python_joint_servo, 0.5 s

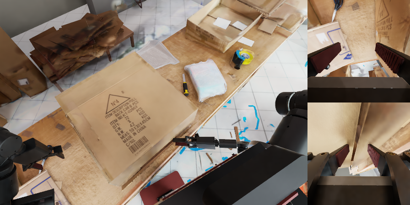R joints -138 87 69 -111 136 21 -54, 232 -118 145, 55 77 -34, -20 -27 -94, 53. L joints 51 71 -96 -112 -48 142 -50, 371 478 319, -1 1 -100, 5 -100 -1, 86. Camera 28 137 1110, 45 -23 -86, -46 -89 0
right.servo_j([-2.416, 1.516, 1.200, -1.946, 2.377, 0.363, -0.939])
right.gripper.move(0.053)
left.servo_j([0.888, 1.235, -1.678, -1.963, -0.839, 2.482, -0.881])
left.gripper.move(0.086)

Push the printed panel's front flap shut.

right.servo_j([-2.388, 1.495, 1.193, -1.956, 2.373, 0.334, -0.912])
right.gripper.move(0.055)
